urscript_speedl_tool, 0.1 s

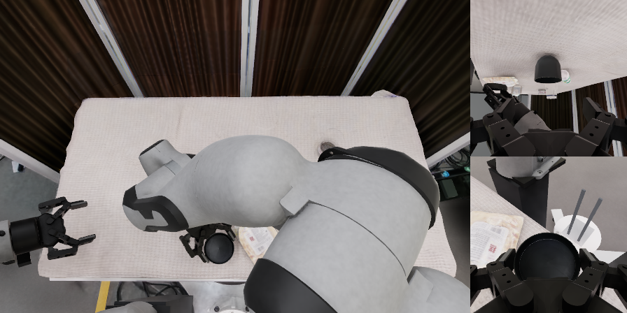R -38 806 93, 45 67 -59, -77 -5 -64, 79. L -370 740 154, 80 47 37, -42 0 91, 85. Camera 879, 1 91 41, 100 -1 0

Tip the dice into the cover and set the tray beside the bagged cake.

speedl(in_tool([-0.036, -0.003, 0.038, 0.04, 0.05, 0.04]), a=5) # right
rq_move(137) # right
speedl(in_tool([0.000, 0.000, 0.000, 0.00, 0.00, 0.00]), a=5) # left
rq_move(0) # left
